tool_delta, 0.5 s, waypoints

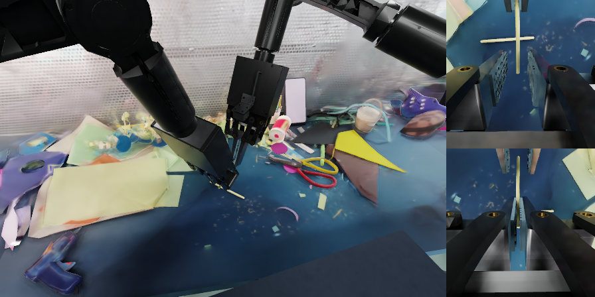R 31 334 339, -21 93 -31, -82 0 57, 2. L -5 351 288, 22 92 32, 82 0 -57, 21. Base. Head -16 42. Camera 466, 0 67 74, 100 0 0

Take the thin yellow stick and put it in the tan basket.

R466477450499479503498 L492478451501502498502 B500500499 E500499
